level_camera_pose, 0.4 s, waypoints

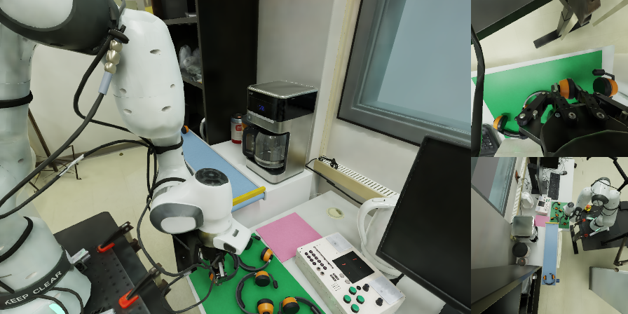R -58 618 403, 0 100 -1, -34 0 94, 35. Camera 697, -1 50 87, 100 1 0
R485655351500600499466500594035

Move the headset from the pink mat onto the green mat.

R483653351500600500470500595000
